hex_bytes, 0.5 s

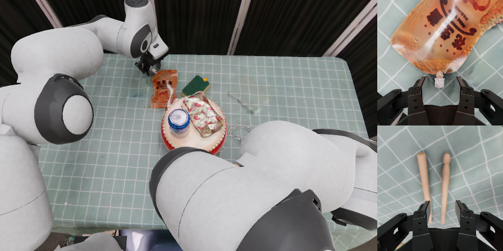R 326 769 84, -40 88 25, -50 1 -86, 40. L -146 826 582, 1 100 -3, -72 -1 -69, 45. Camera 854, 1 93 36, 100 -1 0

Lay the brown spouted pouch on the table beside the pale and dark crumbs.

7DD80679D80B8147FC0008057FA8038008047F0F4A
